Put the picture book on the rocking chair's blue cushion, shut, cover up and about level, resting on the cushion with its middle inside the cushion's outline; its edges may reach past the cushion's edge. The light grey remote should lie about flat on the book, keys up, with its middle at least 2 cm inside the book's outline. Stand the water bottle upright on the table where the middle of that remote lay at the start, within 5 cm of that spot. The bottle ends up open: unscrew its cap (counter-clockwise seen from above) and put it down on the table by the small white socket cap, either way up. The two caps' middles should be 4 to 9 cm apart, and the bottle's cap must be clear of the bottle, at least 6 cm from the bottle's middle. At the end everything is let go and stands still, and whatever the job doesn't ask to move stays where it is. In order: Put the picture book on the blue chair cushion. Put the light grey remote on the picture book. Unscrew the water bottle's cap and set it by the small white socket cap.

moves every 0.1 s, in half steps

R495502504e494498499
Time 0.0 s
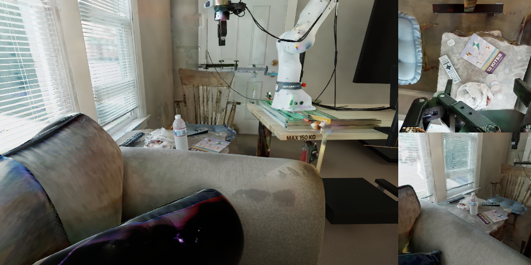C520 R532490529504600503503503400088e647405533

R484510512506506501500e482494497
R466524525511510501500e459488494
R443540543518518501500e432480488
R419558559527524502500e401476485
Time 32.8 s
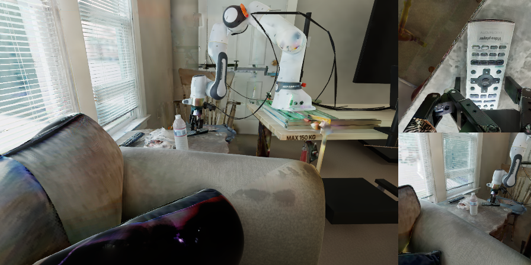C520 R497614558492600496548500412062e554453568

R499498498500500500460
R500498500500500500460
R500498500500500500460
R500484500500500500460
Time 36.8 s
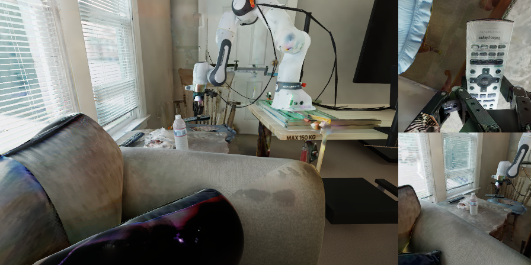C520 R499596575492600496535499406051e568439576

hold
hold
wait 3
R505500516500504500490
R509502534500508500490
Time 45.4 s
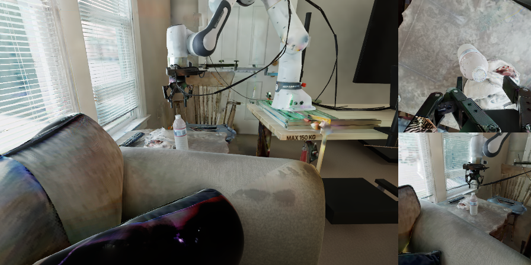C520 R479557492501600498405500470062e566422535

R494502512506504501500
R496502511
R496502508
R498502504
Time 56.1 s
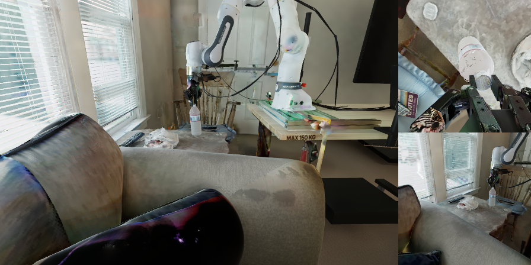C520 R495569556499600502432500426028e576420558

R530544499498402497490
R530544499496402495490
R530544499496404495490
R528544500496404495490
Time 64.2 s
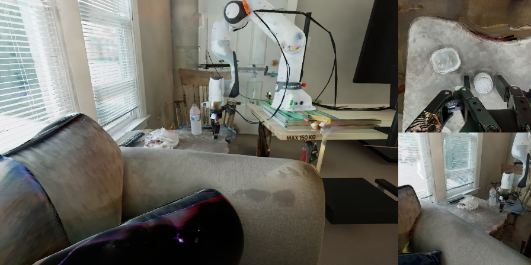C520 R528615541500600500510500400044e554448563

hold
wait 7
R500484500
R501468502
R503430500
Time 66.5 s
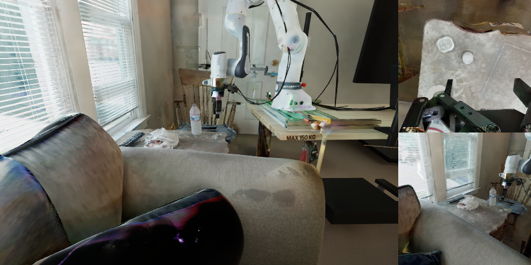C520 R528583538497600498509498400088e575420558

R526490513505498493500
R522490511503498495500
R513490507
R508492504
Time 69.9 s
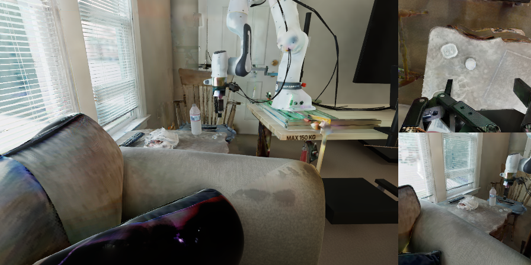C520 R531582540500600500510500401088e577418558

hold
hold
hold
hold
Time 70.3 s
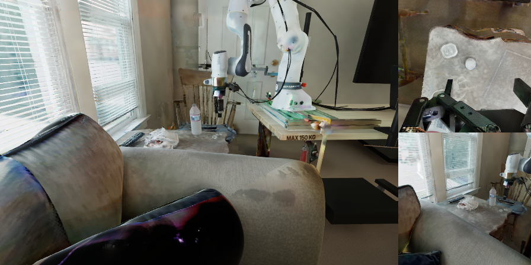C520 R531582540500600499511499401088e577418558

done
